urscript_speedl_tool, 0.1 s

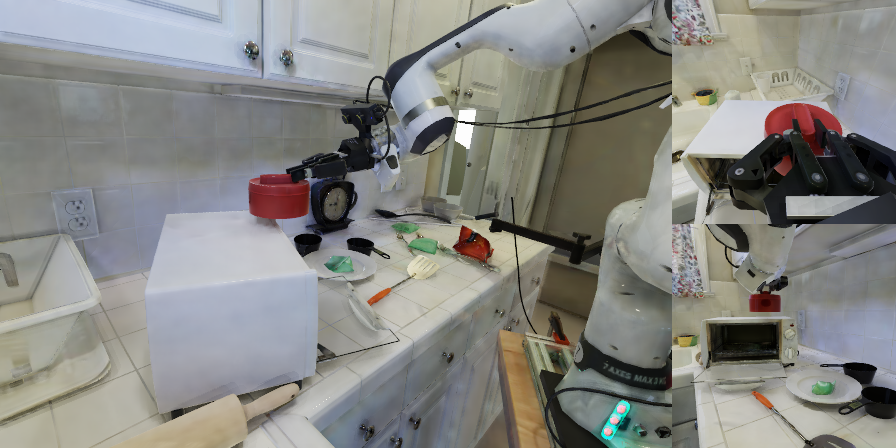R -76 114 675, -88 26 -39, -40 1 92, 25. Camera 417, 2 30 95, 100 -6 0

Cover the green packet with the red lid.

speedl(in_tool([-0.008, -0.017, -0.076, 0.00, 0.00, 0.00]), a=5)
rq_move(255)
